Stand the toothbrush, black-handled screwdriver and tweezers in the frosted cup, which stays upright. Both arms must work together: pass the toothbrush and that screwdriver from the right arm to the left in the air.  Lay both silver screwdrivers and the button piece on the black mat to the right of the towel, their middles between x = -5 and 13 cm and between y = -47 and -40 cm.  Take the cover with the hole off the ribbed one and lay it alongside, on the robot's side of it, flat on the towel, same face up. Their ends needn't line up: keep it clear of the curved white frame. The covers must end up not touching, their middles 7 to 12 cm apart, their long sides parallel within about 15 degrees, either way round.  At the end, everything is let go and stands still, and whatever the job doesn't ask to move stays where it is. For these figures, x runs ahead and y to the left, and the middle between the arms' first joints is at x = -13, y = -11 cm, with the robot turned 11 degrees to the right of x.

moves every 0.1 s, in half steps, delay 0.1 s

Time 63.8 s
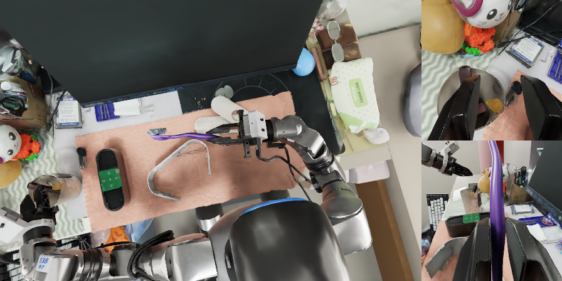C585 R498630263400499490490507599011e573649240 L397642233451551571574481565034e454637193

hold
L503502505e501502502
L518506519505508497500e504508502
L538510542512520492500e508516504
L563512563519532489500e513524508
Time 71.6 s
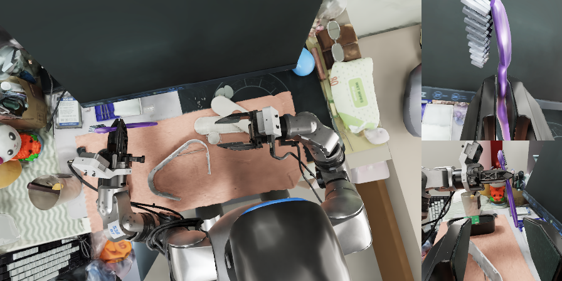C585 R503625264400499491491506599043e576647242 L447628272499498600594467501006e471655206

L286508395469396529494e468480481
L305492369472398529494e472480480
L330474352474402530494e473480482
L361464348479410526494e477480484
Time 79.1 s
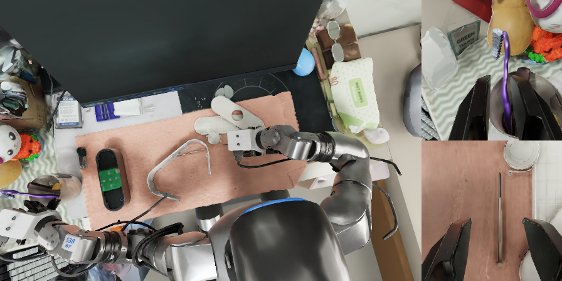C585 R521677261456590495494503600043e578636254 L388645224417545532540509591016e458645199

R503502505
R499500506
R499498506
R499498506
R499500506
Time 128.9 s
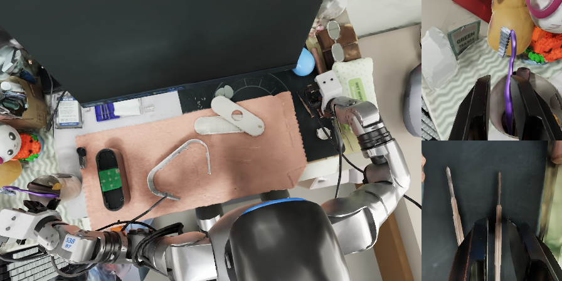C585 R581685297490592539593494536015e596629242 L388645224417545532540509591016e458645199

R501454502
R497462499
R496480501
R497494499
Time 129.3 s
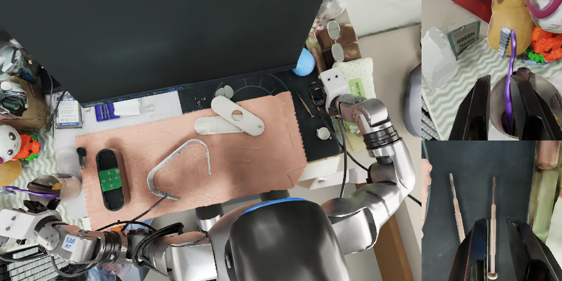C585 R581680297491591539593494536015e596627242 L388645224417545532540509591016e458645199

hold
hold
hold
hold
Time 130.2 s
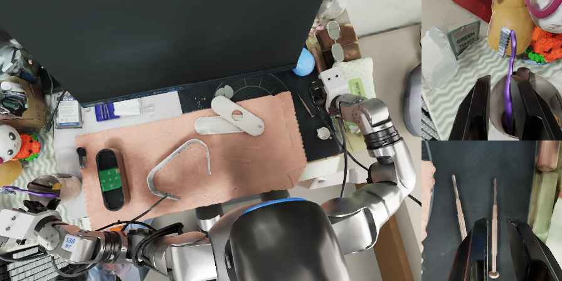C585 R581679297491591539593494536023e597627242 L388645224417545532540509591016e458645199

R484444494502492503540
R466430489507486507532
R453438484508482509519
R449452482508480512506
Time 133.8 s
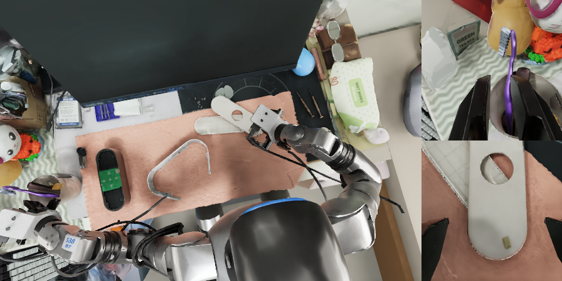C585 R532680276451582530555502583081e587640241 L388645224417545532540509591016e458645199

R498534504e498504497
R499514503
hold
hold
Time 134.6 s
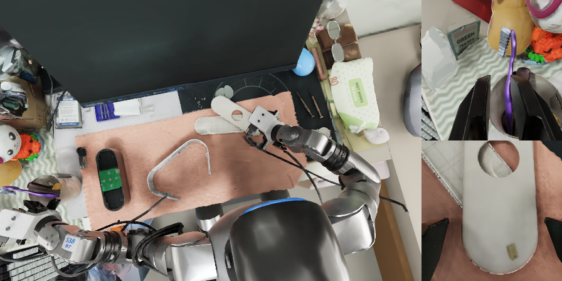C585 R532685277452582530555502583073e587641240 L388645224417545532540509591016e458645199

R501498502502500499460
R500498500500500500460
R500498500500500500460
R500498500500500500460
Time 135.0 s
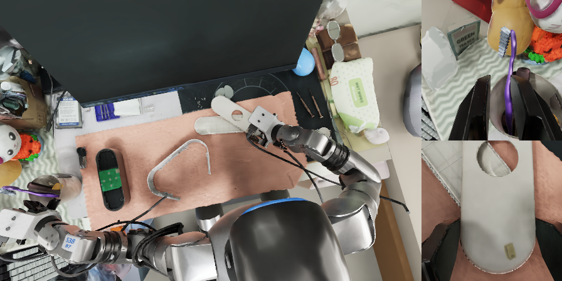C585 R532685277452582531555501584059e587640241 L388645224417545532540509591016e458645199

R500488500
R501478502
R515456490501490502490
R531442478501482502490
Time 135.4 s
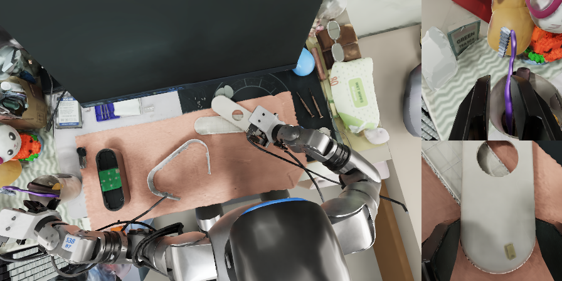C585 R533681277452582530554500584059e589638240 L388645224417545532540509591016e458645199

R534446472499478503490
R524458471498480504490
R509474484499488506490
R499486496499494506490
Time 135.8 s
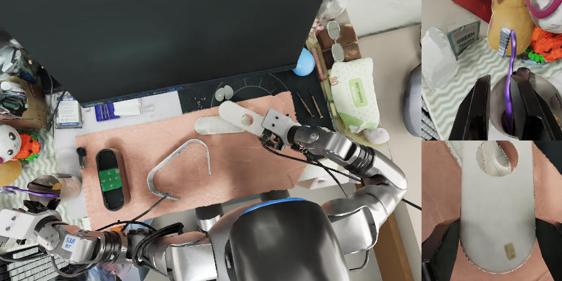C585 R539674273450583525544500590059e595632240 L388645224417545532540509591016e458645199

R497494499
hold
hold
hold
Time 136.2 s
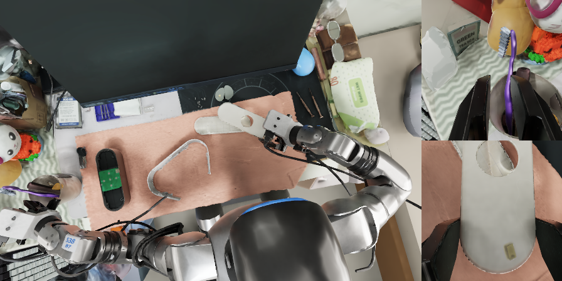C585 R539673272448582523542501591059e596630239 L388645224417545532540509591016e458645199

hold
hold
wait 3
R497502499500498500490e500500500
R494504495501490502490e502496499
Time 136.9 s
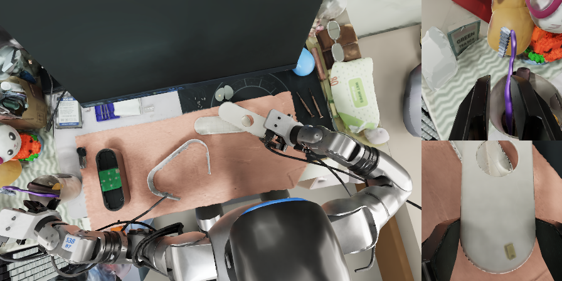C585 R539673272448582524543501590059e596630239 L388645224417545532540509591016e458645199

R491508487504478502490e506490498
R490510478505466504490e509484496
R492516464504454502490e511482495
R496520452503446501490e509482496
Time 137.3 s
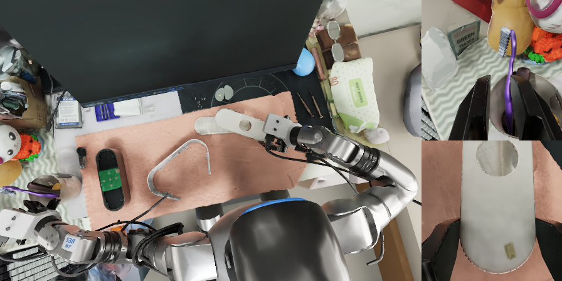C585 R538674269442580515526501597059e598628239 L388645224417545532540509591016e458645199

R502522443501444497490e508482497
R506520445498450494490e506486498
R507514457497464495490e504492499
R503510476498482497490e502496499
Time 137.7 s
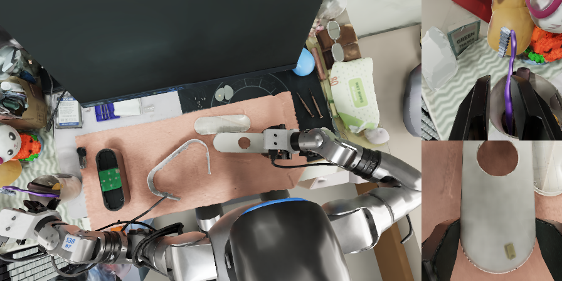C585 R538677261442581499500501600059e599625238 L388645224417545532540509591016e458645199

R502504492500492500490
R501504494
hold
R499502496
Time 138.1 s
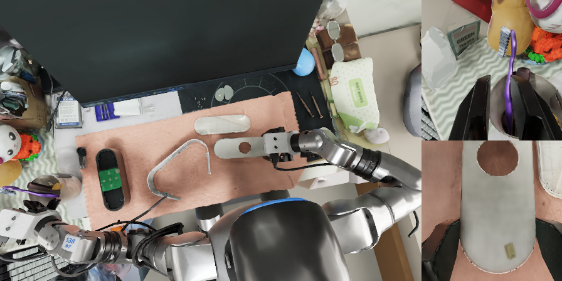C585 R538677260442581496494500600059e599624238 L388645224417545532540509591016e458645199

R501504494
R501502497
hold
hold
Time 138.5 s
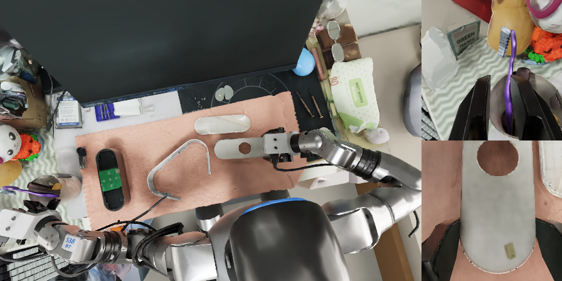C585 R539678259442581496494501600059e599625238 L388645224417545532540509591016e458645199

hold
R500514500e499508498
R503538498e494520495
R505548497e493524493
R505532497e497514495
R502514499
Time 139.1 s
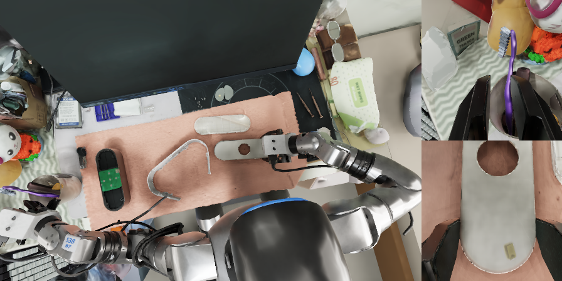C585 R539683259442581495494501600059e599627237 L388645224417545532540509591016e458645199

hold
hold
hold
hold
R500500500500500500514
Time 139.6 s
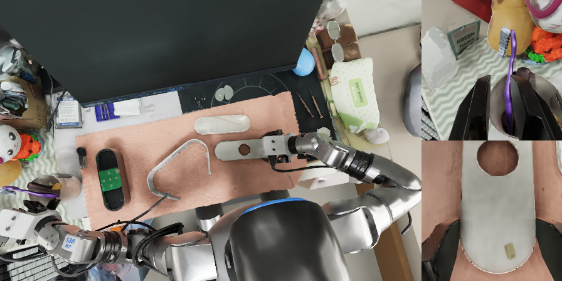C585 R539684259442582495494501600059e598628237 L388645224417545532540509591016e458645199

R500500500500500500512
R500500500500500500509
hold
R501488502
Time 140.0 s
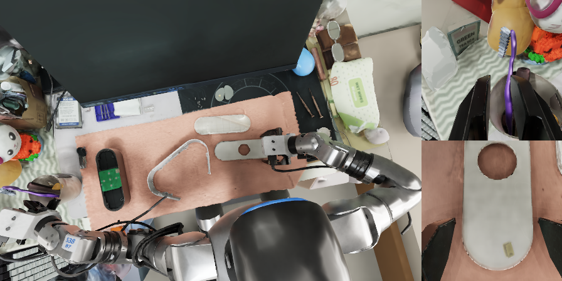C585 R539684259442582496494501600069e599627237 L388645224417545532540509591016e458645199

R503478501
R519456504
R536442502
R539444504
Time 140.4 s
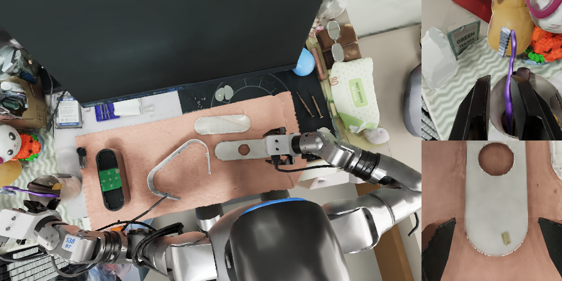C585 R544679259445583496494501600069e601622236 L388645224417545532540509591016e458645199

R529450507
R511468509502500506500
R501482509
R496492508
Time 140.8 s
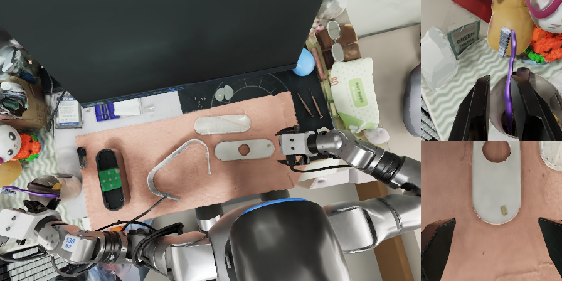C585 R548674259443582496494501600069e603614234 L388645224417545532540509591016e458645199

R499494506
R501496504
R501496504
hold
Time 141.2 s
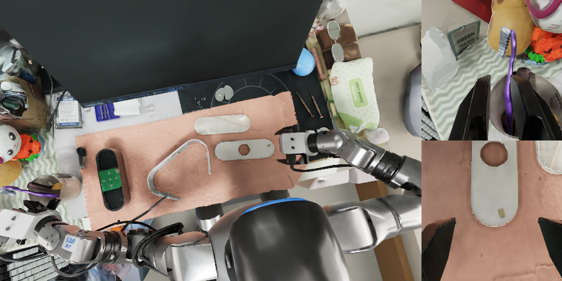C585 R548673259442582496494501600069e603614234 L388645224417545532540509591016e458645199

hold
hold
hold
hold
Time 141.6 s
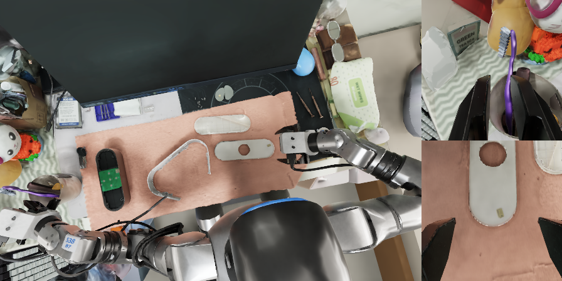C585 R548673260442582496494501600069e603614234 L388645224417545532540509591016e458645199

hold
hold
hold
hold
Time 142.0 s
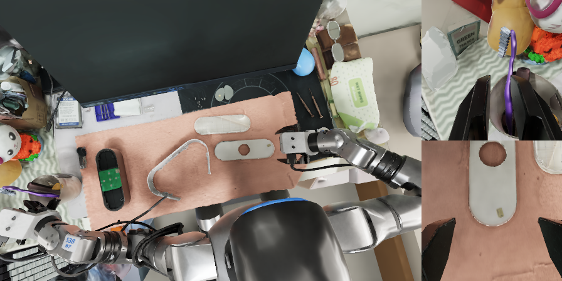C585 R548673260442582496494501600069e603614234 L388645224417545532540509591016e458645199

hold
hold
hold
hold
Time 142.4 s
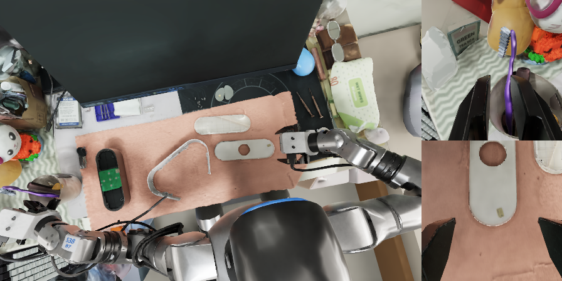C585 R548673260442582496494501600069e603614234 L388645224417545532540509591016e458645199

hold
hold
hold
hold
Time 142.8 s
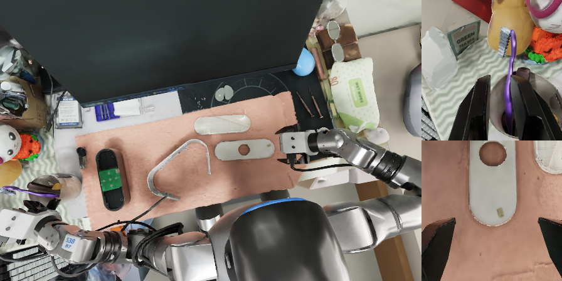C585 R548673260442582496494501600069e603614234 L388645224417545532540509591016e458645199

done
